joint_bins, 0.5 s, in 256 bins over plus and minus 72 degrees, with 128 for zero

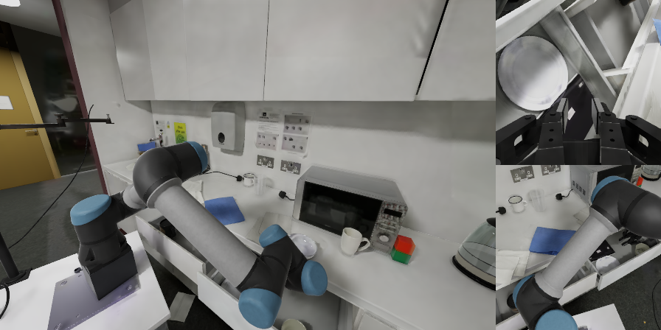R joints -262 -36 66 -76 -69 -229, 558 303 -9, -70 26 -67, -46 55 70, 27. Camera 774 -135 585, -51 80 -31, 84 55 3

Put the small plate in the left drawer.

134 150 102 139 110 81 79
